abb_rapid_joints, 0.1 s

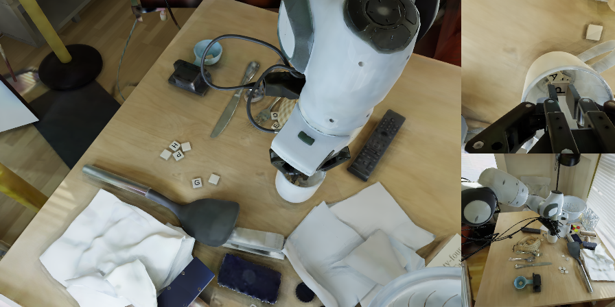R joints 11 52 -2 -78 0 129 7, 723 126 73, -1 -2 -100, -8 100 -1, 17. Camera 961 -1 596, -47 0 -88, 0 100 0
MoveAbsJ [11.1,51.9,-1.7,-77.6,-0.5,129.3,7.3], vmax, fine, tool0;
g_MoveTo 16.8;

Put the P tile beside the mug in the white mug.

MoveAbsJ [10.9,52.0,-1.5,-77.4,0.0,129.3,6.6], vmax, fine, tool0;
g_MoveTo 0.3;
